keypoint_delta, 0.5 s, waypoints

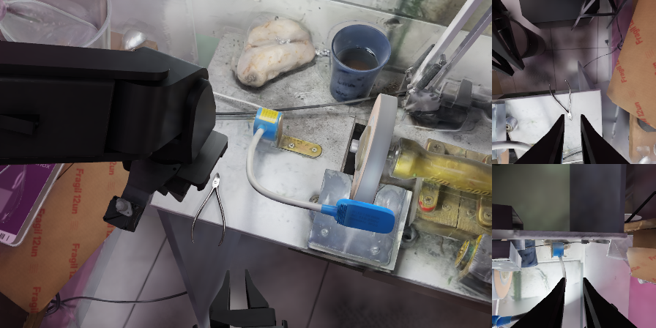R -10 673 185, -5 35 94, -100 0 -5, 19. L -81 586 266, -6 99 -12, -91 0 40, 16. Camera 723, 0 89 45, 100 0 0

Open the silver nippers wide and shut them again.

R505500501507499500497499500 L500498500497499504506499501
